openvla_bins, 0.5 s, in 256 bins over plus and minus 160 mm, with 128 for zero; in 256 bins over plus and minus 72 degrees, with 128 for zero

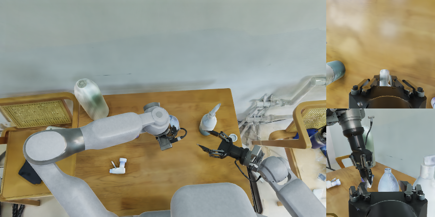R 166 124 1080, -83 -34 44, 52 -76 39, 69. L 32 135 1153, 19 33 93, -94 34 7, 21. Camera 1198, 0 -41 -91

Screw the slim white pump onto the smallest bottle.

39 137 165 133 130 123 203 67 93 124 163 119 136 0
